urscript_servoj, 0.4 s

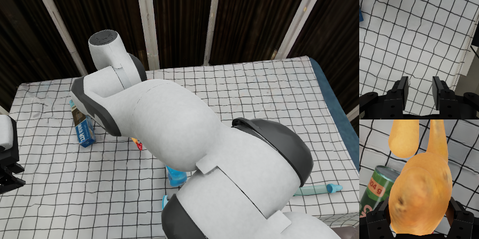R joints 51 41 -20 -84 16 122 141, 582 168 138, -1 0 -100, -36 93 0, 57. L joints 45 -41 -18 -152 -13 112 62, 309 387 312, 0 0 -100, -95 -31 0, 28. Camera 120 20 851, 50 -4 -87, -8 -100 0
servoj([0.8934, 0.7216, -0.3493, -1.4626, 0.2779, 2.1292, 2.4663]) # right
rq_move(85) # right
servoj([0.7825, -0.7222, -0.3200, -2.6516, -0.2295, 1.9473, 1.0895]) # left
rq_move(170) # left

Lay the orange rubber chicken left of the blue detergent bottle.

servoj([0.9695, 0.6522, -0.3452, -1.5963, 0.2608, 2.2003, 2.5262]) # right
rq_move(201) # right
rq_move(171) # left
